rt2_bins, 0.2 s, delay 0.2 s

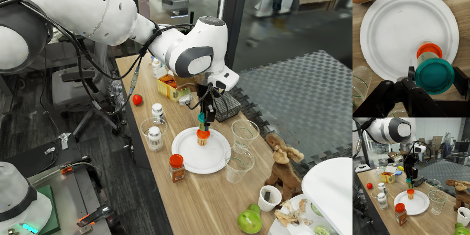R 628 -23 140, 1 -3 -100, 34 94 -2, 51. Camera 251 -506 742, 34 62 -70, 88 -48 0

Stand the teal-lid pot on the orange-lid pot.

0 128 128 128 127 129 129 223
